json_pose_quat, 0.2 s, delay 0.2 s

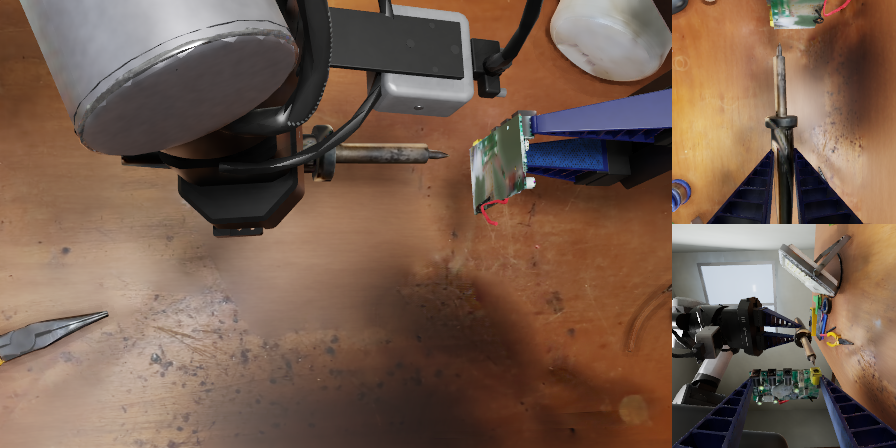R 301 -40 189, 0 100 -1, 0 -1 -100, 67. L 298 102 166, 0 -38 -93, -100 0 0, 21. Camera 154 201 709, 18 -24 -95, -5 -97 23
{"right": {"position": [0.301, -0.040, 0.189], "rotation": [0.703, -0.711, 0.000, -0.002], "gripper": 0.067}, "left": {"position": [0.298, 0.102, 0.166], "rotation": [0.136, 0.693, -0.695, 0.135], "gripper": 0.021}}

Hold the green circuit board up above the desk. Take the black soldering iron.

{"right": {"position": [0.301, -0.040, 0.190], "rotation": [0.704, -0.710, 0.000, -0.001], "gripper": 0.027}, "left": {"position": [0.298, 0.092, 0.166], "rotation": [0.136, 0.692, -0.696, 0.135], "gripper": 0.000}}
